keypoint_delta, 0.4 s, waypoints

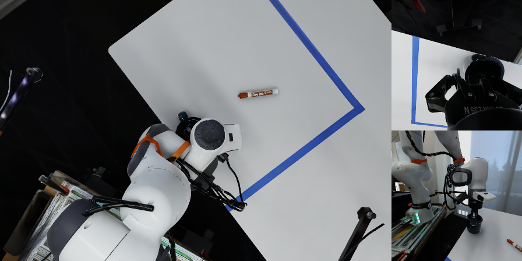R 42 1456 100, 0 100 0, -78 0 62, 41. Camera 1533, 1 100 10, 100 -1 0

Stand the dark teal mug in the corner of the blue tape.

R499499500470500524532500474
